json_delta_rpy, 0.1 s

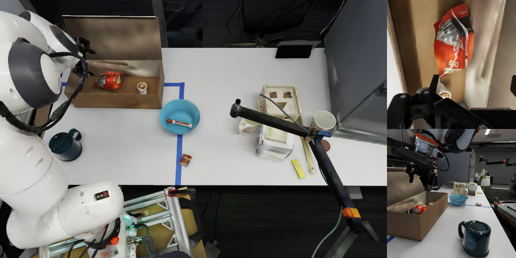R 634 -52 208, 28 -29 -91, 89 -28 37, 89. Camera -167 -259 1012, 43 -13 -89, -28 -96 0

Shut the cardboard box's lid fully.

{"arm": {"position": {"x": 12.1, "y": -10.0, "z": 14.6}, "rotation": {"roll": 0.9, "pitch": 0.4, "yaw": 0.2}}}
